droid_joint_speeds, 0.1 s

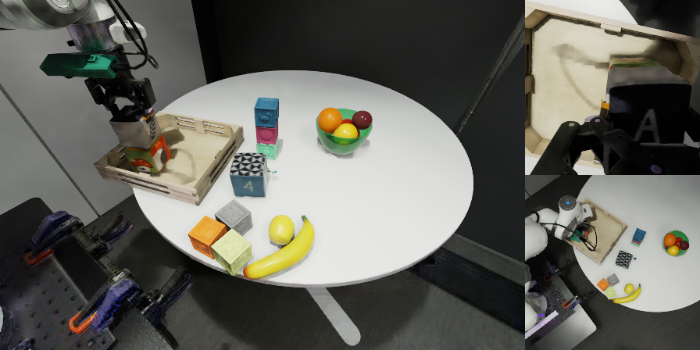R joints 13 7 9 -142 -3 149 -3, 444 180 152, 0 0 -100, -47 88 0, 77. Camera 207 -415 478, 56 46 -69, 61 -79 -3

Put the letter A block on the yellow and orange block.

[-0.01, 0.02, 0.00, 0.01, 0.02, 0.01, -0.03, 0.52]
